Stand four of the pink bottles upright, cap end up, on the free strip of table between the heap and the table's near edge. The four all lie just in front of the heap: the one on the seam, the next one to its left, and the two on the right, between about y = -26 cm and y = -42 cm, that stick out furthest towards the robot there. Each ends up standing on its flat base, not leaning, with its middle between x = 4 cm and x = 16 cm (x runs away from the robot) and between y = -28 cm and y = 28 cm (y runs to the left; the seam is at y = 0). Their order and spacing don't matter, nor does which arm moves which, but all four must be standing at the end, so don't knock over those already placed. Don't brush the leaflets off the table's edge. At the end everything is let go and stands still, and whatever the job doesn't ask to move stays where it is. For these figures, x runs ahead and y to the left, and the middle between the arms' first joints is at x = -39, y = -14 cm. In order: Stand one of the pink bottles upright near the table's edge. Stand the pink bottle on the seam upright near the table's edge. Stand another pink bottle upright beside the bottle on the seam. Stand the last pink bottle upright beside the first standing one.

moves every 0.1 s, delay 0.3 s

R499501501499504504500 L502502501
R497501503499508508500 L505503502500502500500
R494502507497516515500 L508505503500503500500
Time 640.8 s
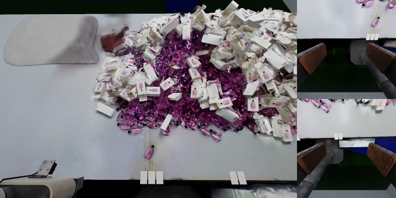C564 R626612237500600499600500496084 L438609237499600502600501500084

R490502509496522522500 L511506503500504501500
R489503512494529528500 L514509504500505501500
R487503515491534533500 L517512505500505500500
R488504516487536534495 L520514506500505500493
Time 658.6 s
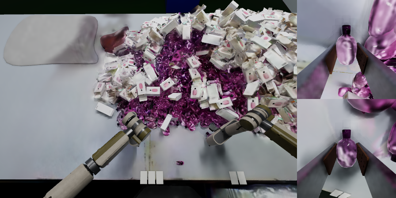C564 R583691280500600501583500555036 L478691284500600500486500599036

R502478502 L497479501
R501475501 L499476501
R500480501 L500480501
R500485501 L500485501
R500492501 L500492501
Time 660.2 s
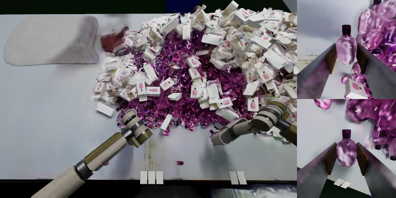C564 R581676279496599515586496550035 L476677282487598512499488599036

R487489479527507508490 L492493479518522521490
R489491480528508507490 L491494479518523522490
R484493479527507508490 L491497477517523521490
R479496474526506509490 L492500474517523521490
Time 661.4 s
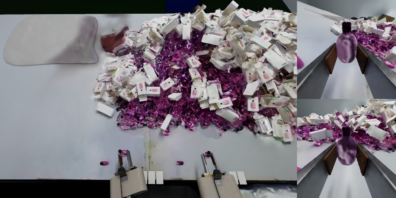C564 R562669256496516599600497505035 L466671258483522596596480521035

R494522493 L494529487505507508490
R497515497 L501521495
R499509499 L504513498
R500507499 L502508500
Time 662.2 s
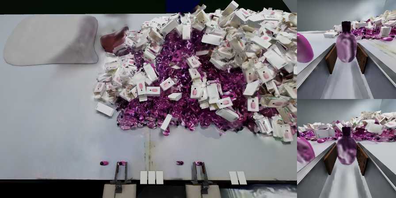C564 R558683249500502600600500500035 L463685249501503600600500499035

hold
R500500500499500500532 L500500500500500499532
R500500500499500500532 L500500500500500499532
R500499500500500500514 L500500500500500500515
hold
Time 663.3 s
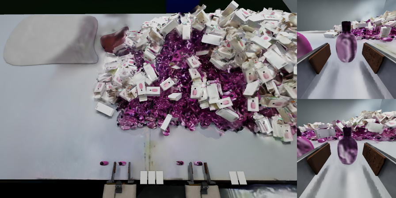C564 R557681247500503600600501500066 L462684247501503600600499499067

R500471471 L500471471
R500480482 L500480483
R500490492 L499490492
R500498498 L499498498
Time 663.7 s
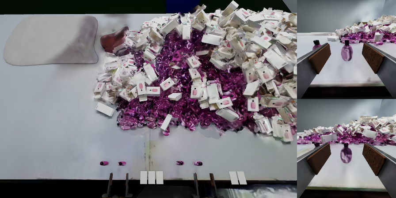C564 R558669234500502600600500500066 L462672234501503600600500499067

hold
hold
hold
hold
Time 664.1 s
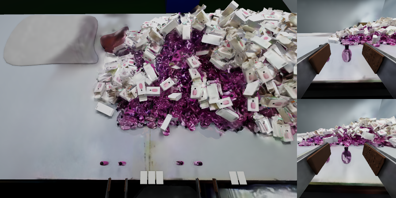C564 R558668233500502600600500500066 L462670233501503600600499499067

hold
hold
hold
hold
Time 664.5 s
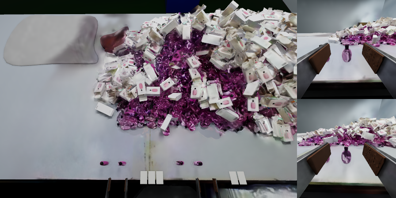C564 R558668233500502600600500500066 L462670233501503600600500499067

hold
hold
hold
hold
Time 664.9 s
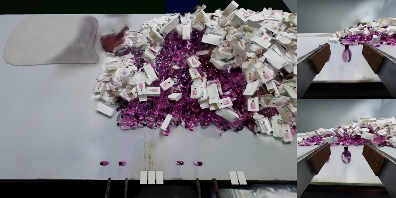C564 R558668233500502600600500500066 L462670233501503600600500499067

hold
hold
hold
hold
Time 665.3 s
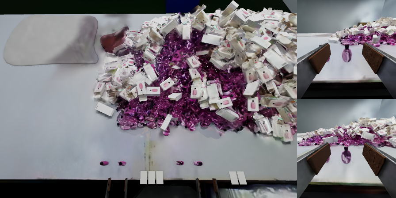C564 R558668233500502600600500500066 L462670233501503600600500499067

done
